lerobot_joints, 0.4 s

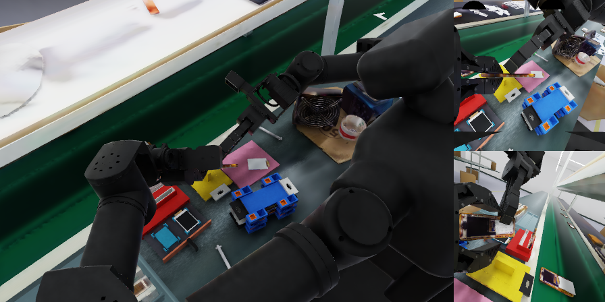R joints -51 -38 65 -105 -122 35 -14, 378 135 145, 3 90 -44, 42 -41 -81, 72. L joints 71 97 61 -121 6 -14 -44, 381 173 153, 23 -60 -77, -62 52 -59, 9. Camera -56 497 862, 47 -44 -77, -69 -73 0
{"right_j1.pos": -51.1, "right_j2.pos": -38.0, "right_j3.pos": 65.1, "right_j4.pos": -105.1, "right_j5.pos": -121.7, "right_j6.pos": 35.4, "right_j7.pos": -13.6, "right_grip.pos": 66, "left_j1.pos": 71.5, "left_j2.pos": 97.3, "left_j3.pos": 61.2, "left_j4.pos": -121.0, "left_j5.pos": 6.1, "left_j6.pos": -14.2, "left_j7.pos": -44.3, "left_grip.pos": 8}

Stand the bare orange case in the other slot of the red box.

{"right_j1.pos": -51.2, "right_j2.pos": -39.2, "right_j3.pos": 64.8, "right_j4.pos": -105.9, "right_j5.pos": -122.2, "right_j6.pos": 35.7, "right_j7.pos": -13.5, "right_grip.pos": 67, "left_j1.pos": 71.5, "left_j2.pos": 97.3, "left_j3.pos": 61.2, "left_j4.pos": -121.0, "left_j5.pos": 6.1, "left_j6.pos": -14.2, "left_j7.pos": -44.3, "left_grip.pos": 0}
